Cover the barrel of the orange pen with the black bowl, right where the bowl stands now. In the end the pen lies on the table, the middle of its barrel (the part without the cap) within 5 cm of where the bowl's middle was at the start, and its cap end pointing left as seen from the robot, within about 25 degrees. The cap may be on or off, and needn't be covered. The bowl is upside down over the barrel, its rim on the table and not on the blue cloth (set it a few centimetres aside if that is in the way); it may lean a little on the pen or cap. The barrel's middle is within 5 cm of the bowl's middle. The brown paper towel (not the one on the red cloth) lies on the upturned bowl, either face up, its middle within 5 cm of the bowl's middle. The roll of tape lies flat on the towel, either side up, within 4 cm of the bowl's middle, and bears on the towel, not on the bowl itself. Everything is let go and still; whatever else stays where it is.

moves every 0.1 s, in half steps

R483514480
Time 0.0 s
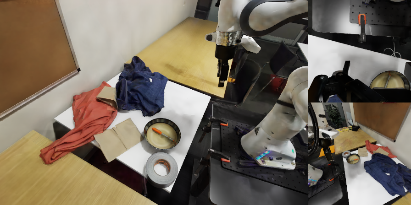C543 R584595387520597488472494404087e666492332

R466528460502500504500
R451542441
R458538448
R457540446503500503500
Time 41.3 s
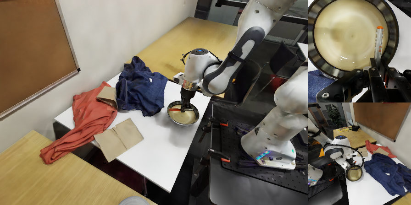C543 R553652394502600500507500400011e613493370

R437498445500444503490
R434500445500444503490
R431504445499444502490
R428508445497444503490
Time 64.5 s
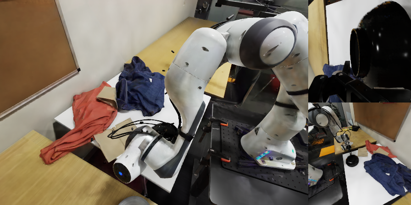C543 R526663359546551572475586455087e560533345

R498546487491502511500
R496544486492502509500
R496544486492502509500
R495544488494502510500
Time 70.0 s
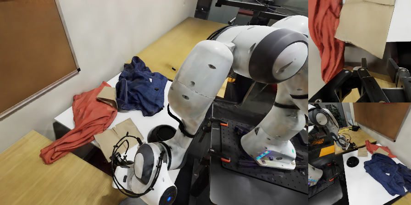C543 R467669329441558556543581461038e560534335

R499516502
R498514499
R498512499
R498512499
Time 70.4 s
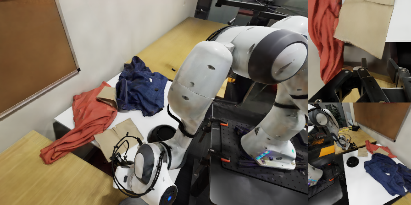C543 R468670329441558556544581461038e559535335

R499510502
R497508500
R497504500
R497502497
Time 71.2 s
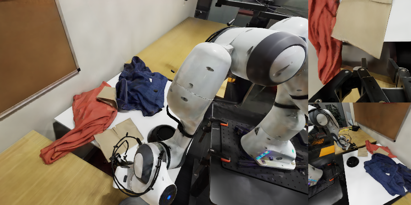C543 R467671329441559555544581461038e559536335

hold
hold
R499522507
R498544511500498500500
R491558519
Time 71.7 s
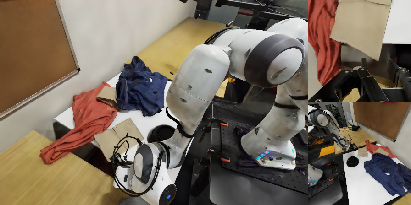C543 R467674330440559555544581461038e559537335

R486564522
R484548515
R476528516
R471512515
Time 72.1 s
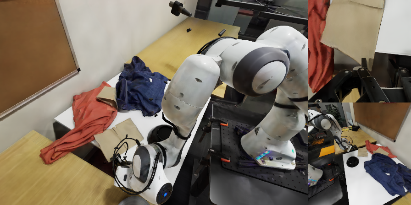C543 R465681333440558555544581462038e556543336

R470504516
R478502513
R483502514
R485504514
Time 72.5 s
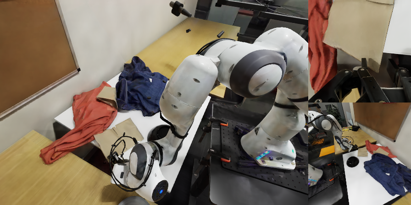C543 R462680335440558555543582461038e556544336

R485504514
R484502515
R484502515
R485502514500496494500
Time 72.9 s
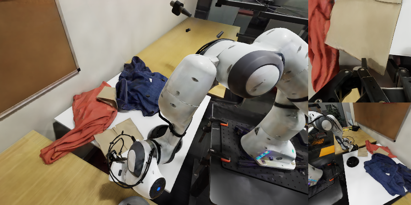C543 R460680337439558555542582460038e556545337

R491504511500496494500
R495504506
R499504504
R499504502
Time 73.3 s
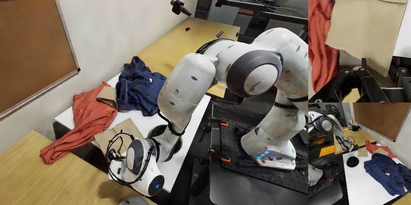C543 R459680338439558554543581460038e556545338

R499504502
hold
hold
hold
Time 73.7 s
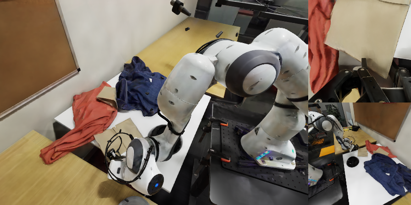C543 R459681338440559554545581461038e556545338

hold
hold
hold
hold
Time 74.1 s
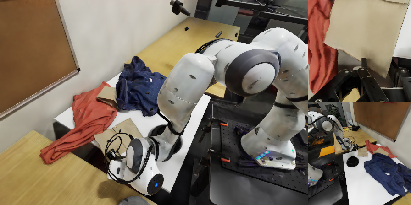C543 R459681338440560553545580461038e556545339

hold
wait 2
R502500501502500501461
R502500501502500501461
R502500501502500501465
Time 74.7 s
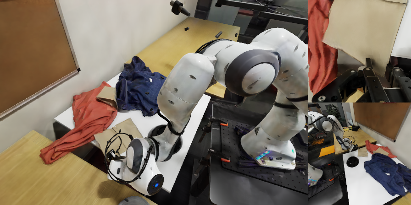C543 R459681338440559553545580461021e556546339

R502498501502502501475
R500498503502502501483
R502500504500502500485
R503502505500502500485
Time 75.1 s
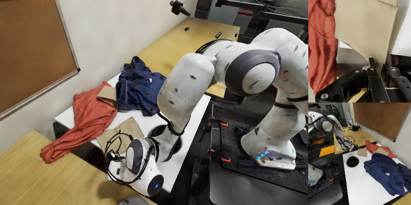C543 R459680337439559553545581462014e556546339

R505502504500502500485
R505502504
R505502504
R505502504
R505502504
R505458504508502509490
R505412504515502519490
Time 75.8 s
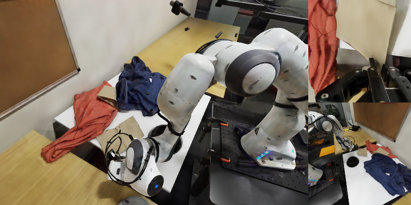C543 R458679338439557555543582463012e556544338

R513372503523502525490
R523344498525502530489
R554342502526508531493
R583352506525514530500
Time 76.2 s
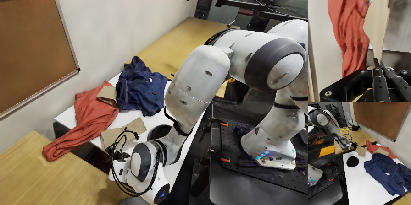C543 R460661340435540565530592473001e559536333

R606386510521518524500
R611412510520518520500
R607432511518518516500
R606448513515520513499
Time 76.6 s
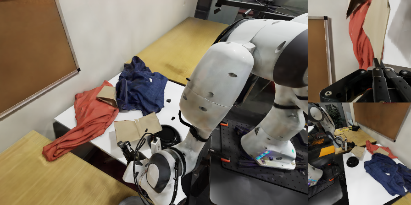C543 R476652342440527575519596480000e563529327

R603456513514520512499
R600462510514520512499
R597470508512518511499
R597478505511518512499
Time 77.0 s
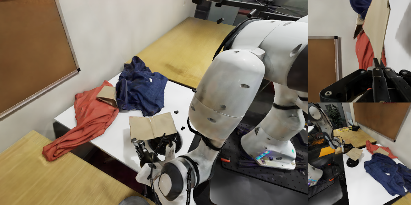C543 R491650345448518584512598486000e565528322

R590484504509516511499
R565488498508512509499
R542506494505506507499
R526518491
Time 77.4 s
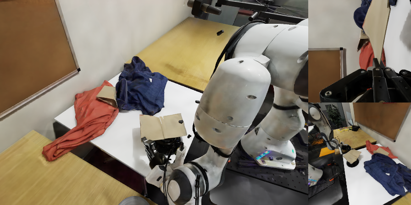C543 R501650347453514587508599489000e565530320

R521526492
R515526492
R511522491
R505516488
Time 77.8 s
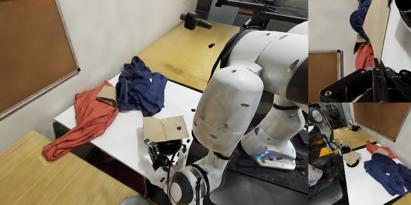C543 R504655348454514588508599489000e564533319

R502512486502500504499
R499510486
R499510486
R499510486
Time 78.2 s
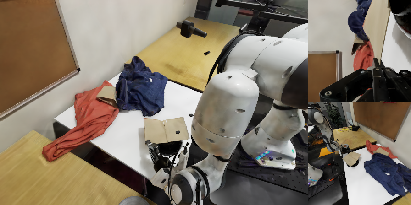C543 R505658348454513588508599489000e563535318

R496504486
R495500488
R492496488
R492492488
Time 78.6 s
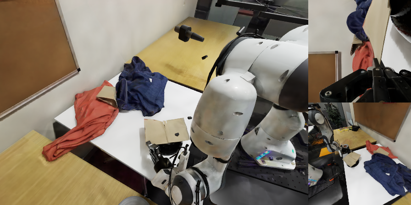C543 R506659348454513588507599489000e562536318

R492492488
R492492488
R494494489
R497496492
hold
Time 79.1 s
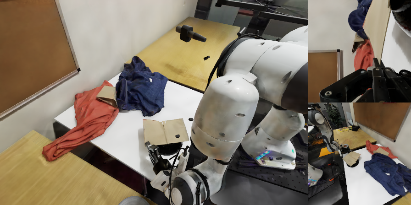C543 R505658346453512587506599489000e563536317

hold
hold
hold
hold
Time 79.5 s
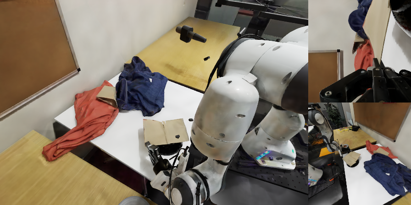C543 R505658346453512588506599490001e562536317

hold
hold
R500510500500502500517
R500518500500502500517
R500524500500502500531
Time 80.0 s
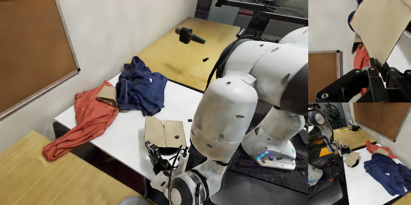C543 R505659346454512588506599489017e562537317

R500528500500500500522
R498524496500500500527
R495520488500500500517
R486506458500498500510
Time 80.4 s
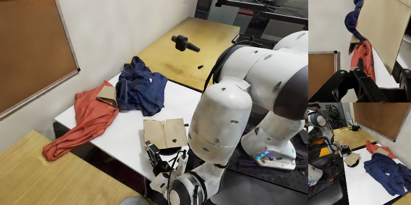C543 R505662346454513588506599489048e561540316

R478496433
R483492437
R482460442488500489500
R481432452476500482500
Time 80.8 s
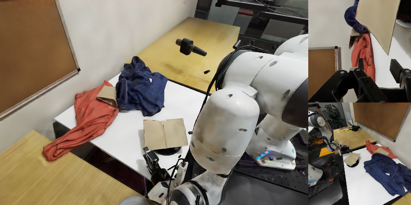C543 R502661337454514587505599487048e563539314

R479408457463502476500
R478394465453502472500
R485402466450502472500
R495420464449500474500
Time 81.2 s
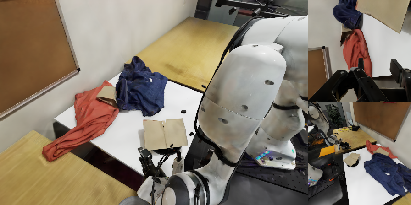C543 R497649329460537584513593465048e568524321

R503448457450500475500
R508470451450502478500
R506488447450504478500
R505496443452504479500
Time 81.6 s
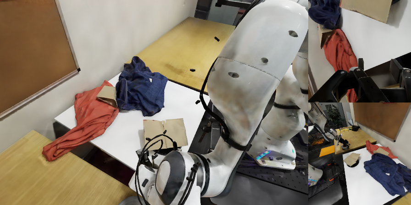C543 R497646321468561573519579442048e573514328

R500500442451504481506
R494498439452506482506
R490498438451506483506
R486496437451506483500
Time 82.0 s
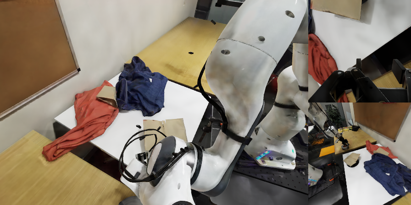C543 R497648312479579557520561423055e574512334

R486496437451504483500
R486496437449504485500
R487498436451504486500
R487500436451506486500
